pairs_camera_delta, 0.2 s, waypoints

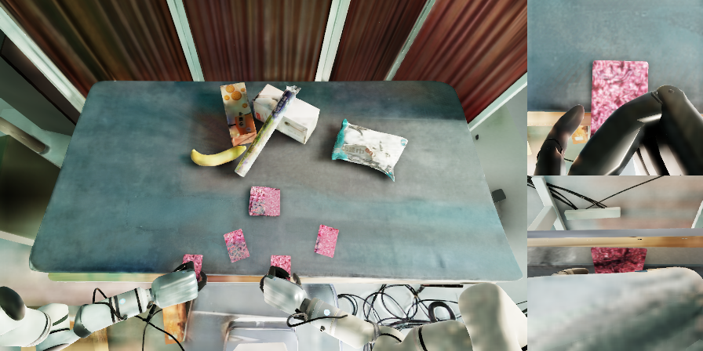R 51 281 792, 7 0 100, -100 -2 7, 62, tips -23 86 136, -31 136 144, -30 81 87, -46 85 74, -65 86 72. L -214 276 801, -1 -1 100, 100 2 1, 63, tips 6 86 138, 19 138 147, 23 83 92, 38 90 76, 56 92 67. Camera 854, -2 -42 -91

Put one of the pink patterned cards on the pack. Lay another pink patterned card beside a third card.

R: position x=-5 y=+11 z=-7 rotation rx=+0.4 ry=+0.0 rz=+0.5 grip=+20 thumb thumb_x=-1 thumb_y=-4 thumb_z=+3 index index_x=+1 index_y=+5 index_z=+0 | L: position x=+1 y=+14 z=-7 rotation rx=-0.1 ry=+1.3 rz=+1.6 grip=+20 thumb thumb_x=+1 thumb_y=-5 thumb_z=+3 index index_x=+0 index_y=+6 index_z=+0
